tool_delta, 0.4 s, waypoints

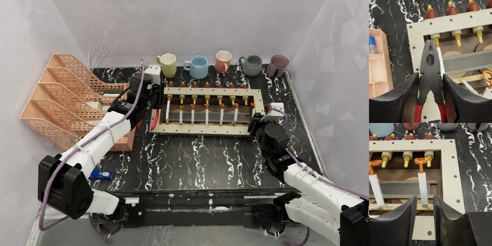R 267 691 428, 3 19 98, 100 5 -4, 24. L -125 637 498, 18 53 83, 98 0 -21, 31. Camera 847, -2 86 51, 100 2 0

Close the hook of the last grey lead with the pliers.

R499497496502504497501 L472481530514509489473
